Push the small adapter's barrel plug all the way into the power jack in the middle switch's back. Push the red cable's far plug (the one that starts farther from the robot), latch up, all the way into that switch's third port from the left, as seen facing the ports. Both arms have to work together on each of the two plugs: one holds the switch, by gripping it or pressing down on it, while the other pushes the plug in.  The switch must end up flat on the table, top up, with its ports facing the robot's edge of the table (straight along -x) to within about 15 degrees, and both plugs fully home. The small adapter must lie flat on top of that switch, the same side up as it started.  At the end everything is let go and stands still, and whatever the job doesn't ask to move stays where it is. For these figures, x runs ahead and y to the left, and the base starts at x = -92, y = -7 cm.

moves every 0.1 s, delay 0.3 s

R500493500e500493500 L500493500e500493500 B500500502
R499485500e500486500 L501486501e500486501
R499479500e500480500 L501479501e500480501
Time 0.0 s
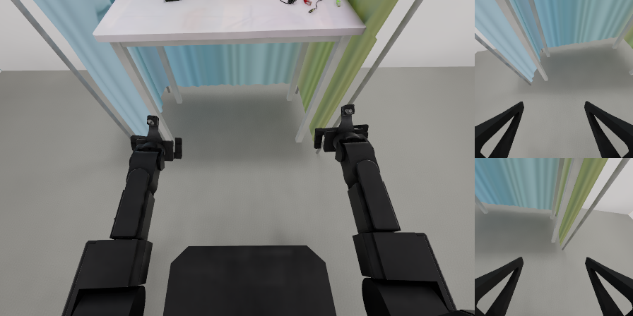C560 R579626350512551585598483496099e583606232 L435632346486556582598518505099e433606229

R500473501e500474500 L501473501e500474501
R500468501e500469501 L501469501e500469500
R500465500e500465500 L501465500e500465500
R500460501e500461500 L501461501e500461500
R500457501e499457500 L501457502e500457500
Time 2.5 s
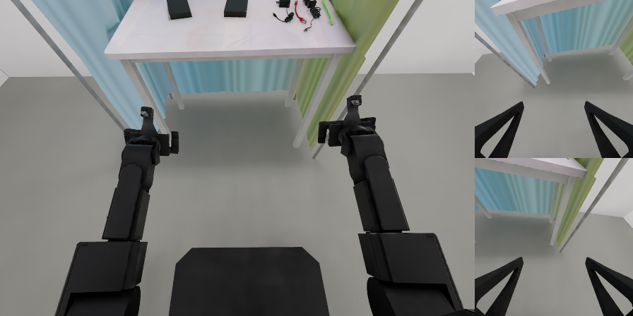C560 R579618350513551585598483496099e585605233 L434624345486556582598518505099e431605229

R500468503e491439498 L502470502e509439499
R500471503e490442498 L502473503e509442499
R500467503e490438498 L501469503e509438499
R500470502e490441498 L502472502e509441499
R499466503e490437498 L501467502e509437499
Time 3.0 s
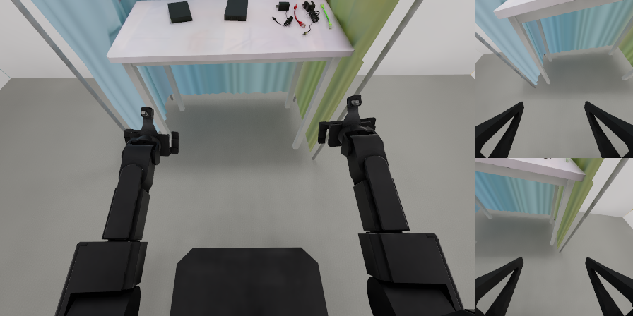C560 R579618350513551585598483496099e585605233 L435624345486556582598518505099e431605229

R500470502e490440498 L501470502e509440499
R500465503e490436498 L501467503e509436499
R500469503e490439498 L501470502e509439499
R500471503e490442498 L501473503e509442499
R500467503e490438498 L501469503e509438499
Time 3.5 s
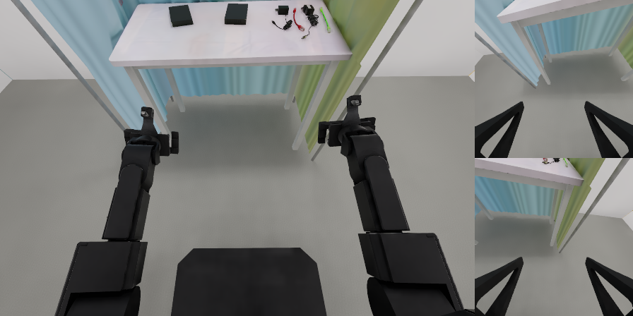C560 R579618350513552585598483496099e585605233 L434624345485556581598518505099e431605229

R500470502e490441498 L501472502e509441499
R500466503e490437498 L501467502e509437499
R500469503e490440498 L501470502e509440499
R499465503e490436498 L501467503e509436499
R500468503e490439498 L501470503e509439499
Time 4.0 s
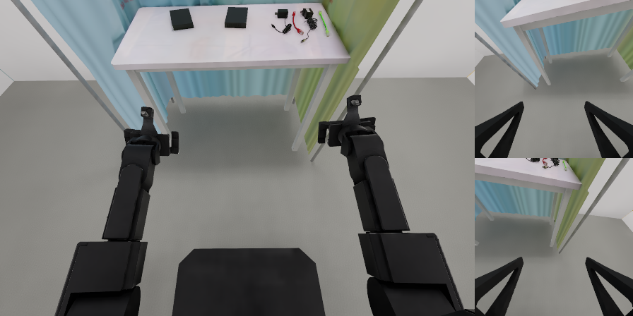C560 R579618350512551585598483496099e585605233 L435624345486556582598518505099e431605229

R500471503e490442498 L502472503e509442499
R500467503e490438498 L501469503e509438499
R499470502e490441498 L501471502e509441499
R500466503e490437498 L501467502e509437499
R500470502e490440498 L501470502e509440499
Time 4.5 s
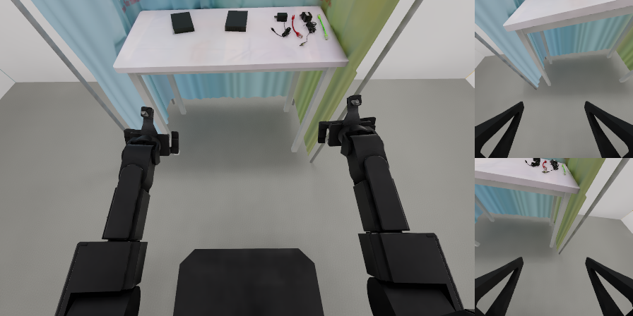C560 R579618350513551585598483496099e585605233 L435624345486556582598518505099e431605229

R500465503e490436498 L501467503e509436499
R500469503e490439498 L501470503e509439499
R500471503e490442498 L501473503e509442499
R500467503e490438498 L501469503e509438499
R500471502e490441498 L501472502e509441499
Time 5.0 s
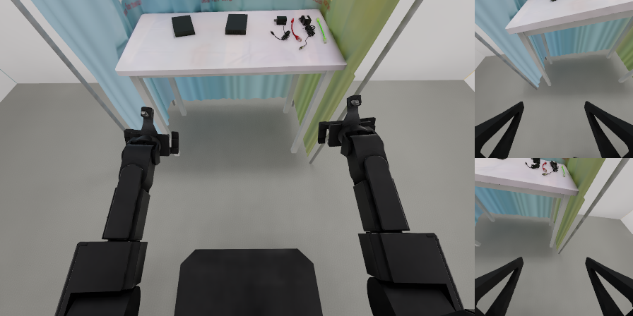C560 R579618350513552585598483496099e585605233 L434624345485556581598518505099e431605229

R500466503e490437498 L501467502e509437499
R500470502e490440498 L501470502e509440499
R499465503e490436498 L501466503e509436499
R500469502e490439498 L501470502e509439499
R500471503e490442498 L501472503e509442499
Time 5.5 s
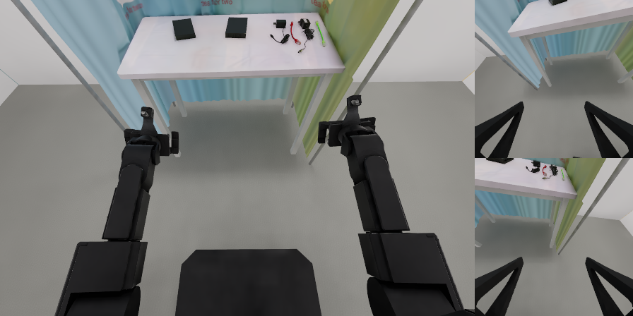C560 R579618350513551585598483496099e585605233 L434624345486556581598518505099e431605229

R500467503e490438498 L501469503e509438499
R499470502e490441498 L501472502e509441499
R499467503e490438498 L501468502e509438499
R500470503e490441498 L501471502e509441499
R500473503e490444498 L501475503e509444499
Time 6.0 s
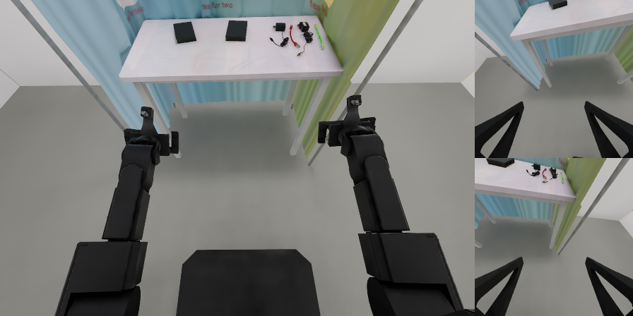C560 R579618350513551585598483496099e585605233 L435624345486556582598518505099e431605229

R500476502e490447498 L501478502e509447499
R500480501e491450498 L501481501e509450499
R500481501e492453498 L502481501e509453499
R500483500e492456498 L501482501e508456499
R500482500e492459498 L501482501e508459499
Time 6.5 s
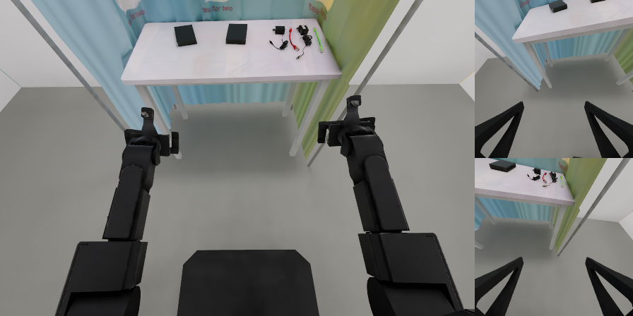C560 R579618350512550586598483496099e585605233 L434625345486555582598518505099e431605229

R499483500e492462498 L502482501e508462499
R500483500e494464498 L503482501e508464500
R500483500e495467498 L502482500e507467499
R500482500e496469499 L500482500e505469500
R500483500e496472499 L500482500e503472500
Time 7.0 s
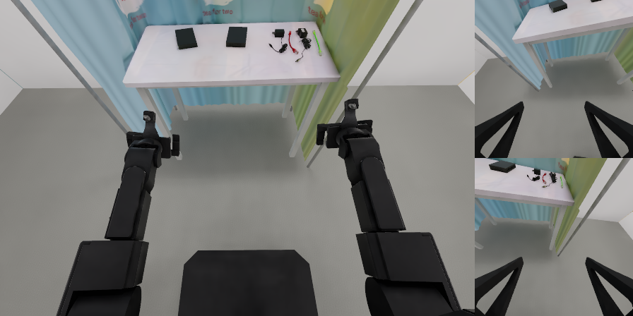C560 R579622351512550586598483496099e584605233 L434628346486556582598518505099e431605229

R500484499e497475499 L501484500e502475500
R500484499e499478499 L501483500e502478500
R500484499e500480499 L501484500e501480500
R500486499e500483499 L500485500e501483500
R499489499e500486499 L500488500e501486500
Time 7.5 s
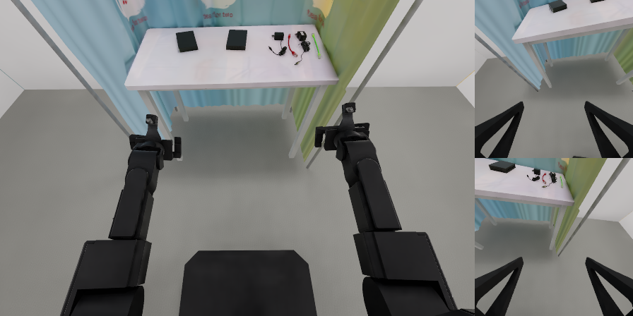C560 R579625351512551585598483496099e583606233 L434631346486556582598518505099e433606229

R500492499e500489499 L500491500e501489500
R499495499 L500494500
R499497500 L500496501
L500498500
L500498501
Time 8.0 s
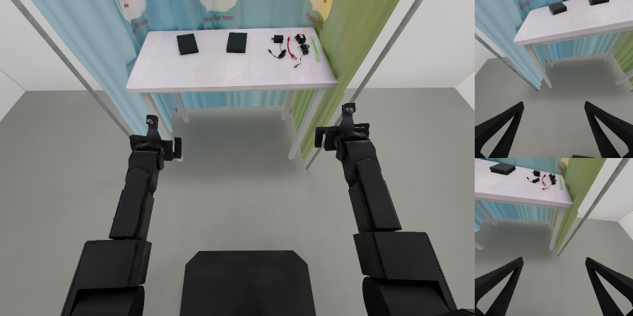C560 R579625351512551585598483496099e583606233 L434632346486556582598518505099e433606229

L500498501
L500497501
L500498500
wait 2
R497498499498494494500 L508495498501506504500
R492497499496488488500 L516492496501511508500
R489493499494480482500 L527486493501518513500
R488489500494476478500 L529486488501522517500
R488485503494475475500 L532485485501525518500
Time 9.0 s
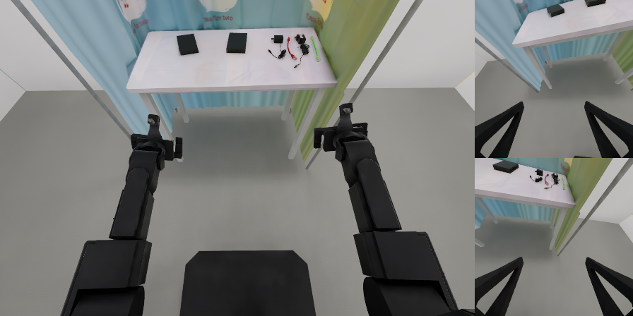C560 R578626350510552585598479501099e585605233 L437630346488555583598520500099e432605229

R485481506495474476500 L536485485501526519500
R483478508495473476500 L537484487502527520500
R485481505494473476500 L539484489502527519500
R485482506495473476500 L536486494502527519500
R486483506495474476500 L536483501504527518500
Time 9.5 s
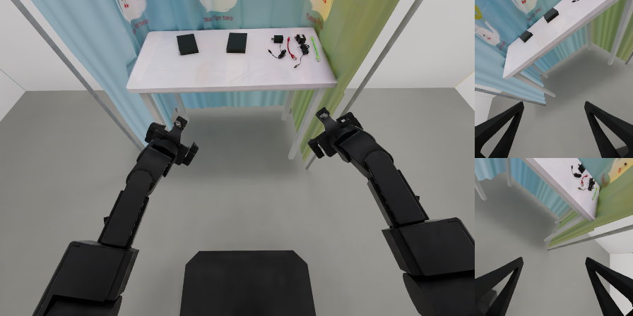C560 R570625348497564577573449546099e601597239 L454623342507552585581547464099e422602230

R487486506494474476500 L526488503501527519500
R489487507495474476500 L519495501496526519500
R496491507493473477495 L512495504496525520500
R500496506490473479495 L512497505496525519500
R507499508488474479484 L512502505495525520500
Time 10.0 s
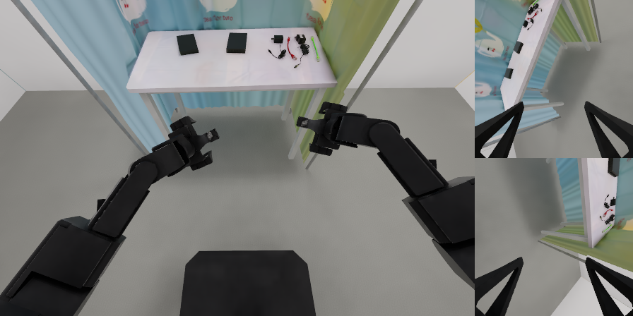C560 R562622348492577564517438577099e612584256 L473620339529559575537566434099e412594242

R509499509487475480487 L510504506494524520500
R510499509486475481481 L509504507495523520495
R512501508486474480489 L509504508495523520495
R515502508487474479482 L513506506494524520495
R515504506486474479489 L517505508495525519500
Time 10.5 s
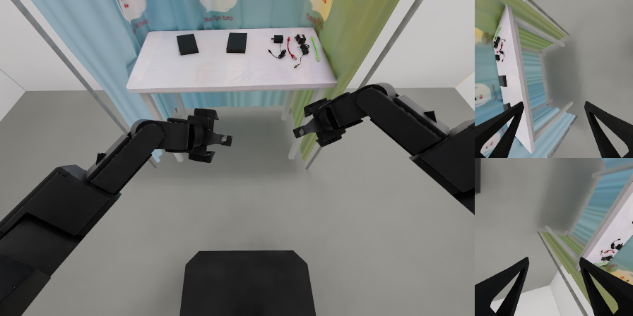C560 R560622348493591542456460580078e613565277 L482619340538576553481562424098e409581265

R514505506486473479481 L520504507494525519500
R510504507486472479489 L516506507494525520500
R511503508486473479482 L515505507495524519500
R514502509487474479489 L512505507495523520500
R513500509490479483487 L509506506496518517495
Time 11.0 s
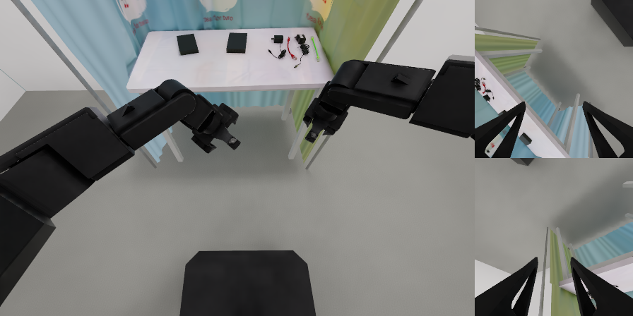C560 R564626349509598516415499553048e603540299 L490622342529591529432541439093e417563289

R512499509493483486494 L506504506498515514495
R509496508497491492500 L500504504499507508500
R505494507501498496500e497498501 L495502504500501505500
R502493506e504499499 L495501502
R498496504 L497500501
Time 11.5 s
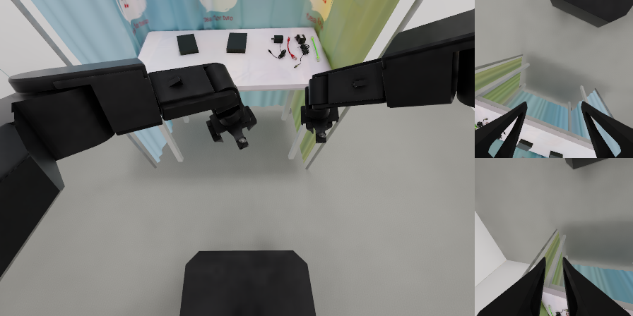C560 R568630350531595503406530513026e583528309 L498624343513598514408517465088e434545306

L498500501
R502499500 L498500501
R502499500 L498499501
R502499500 L500498501
R502499500 L500498501
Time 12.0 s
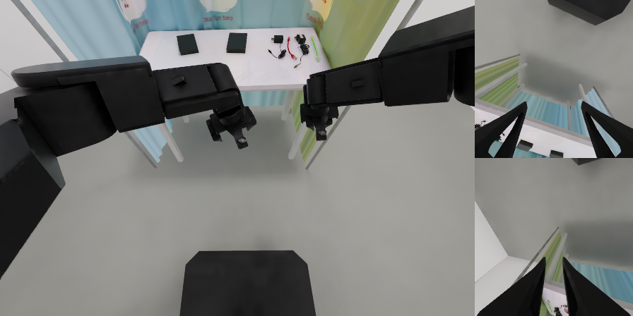C560 R568628352533594505406532512026e582528310 L497624344510598514408515465088e436544306

hold
hold
hold
hold
B505501499
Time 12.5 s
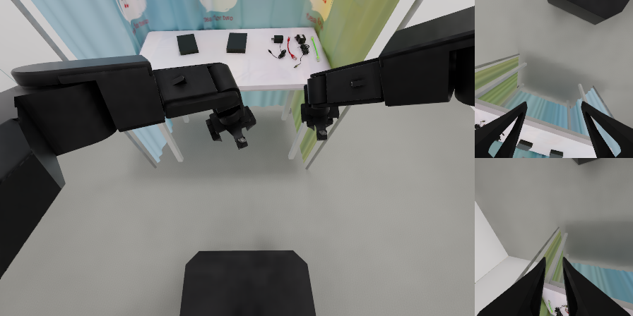C560 R568628352533594505406532513026e582528310 L497624344510598514407514465088e436543307

B509503498
B514504498
B518506497
B520507497
B520507497
B520507497
B520507497
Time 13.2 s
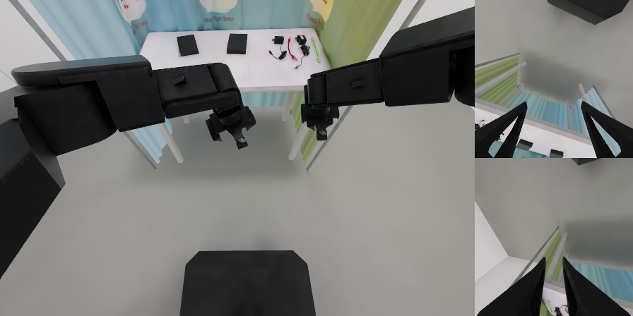C560 R568628352533594505406532513026e583528310 L496624344510598514407514465088e436543307

B520507497
B520507497
B520507497
B520507497
B520507497
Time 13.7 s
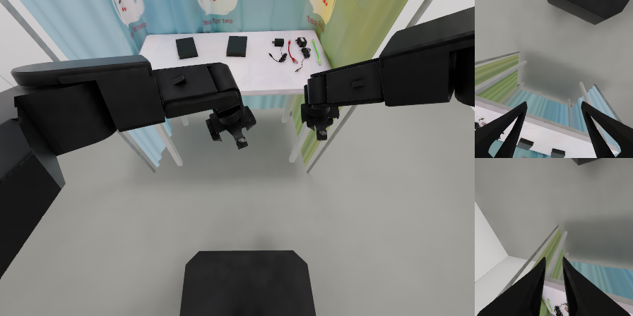C560 R568628352533594505406532513026e583528310 L496624344510598514407514465088e436543307

B520507497
B520507497
B519507497
B519507497
B519507497
